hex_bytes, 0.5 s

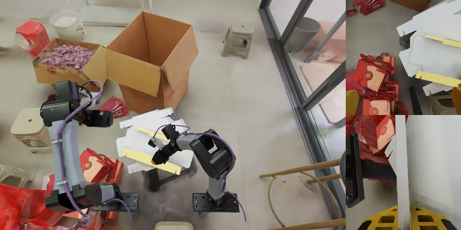R -107 903 300, -73 61 -30, 27 67 70, 4. L -314 626 385, 4 89 45, 100 0 -7, 93. Camera 1435, -1 84 54, 100 1 0

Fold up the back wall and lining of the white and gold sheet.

8088097EF7DD8107F1FFF800800800800800800007
